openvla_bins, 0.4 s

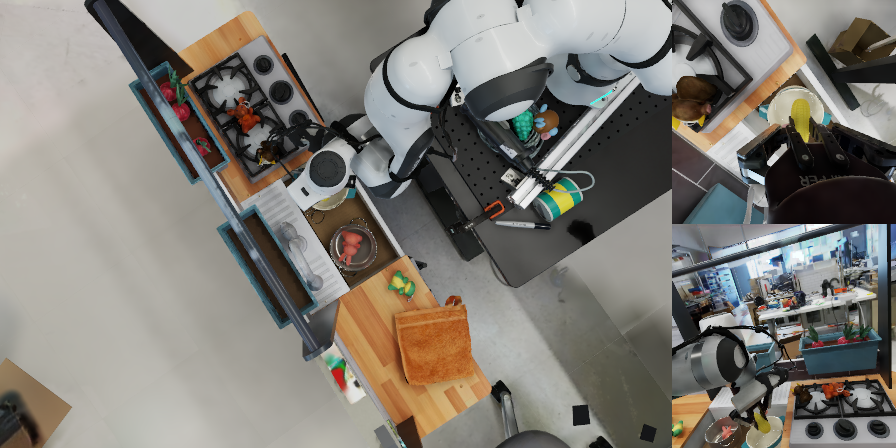R -23 -105 1454, -2 -1 100, 99 13 2, 29. Camera 1473, 1 -2 -100

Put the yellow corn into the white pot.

128 127 150 128 128 129 0
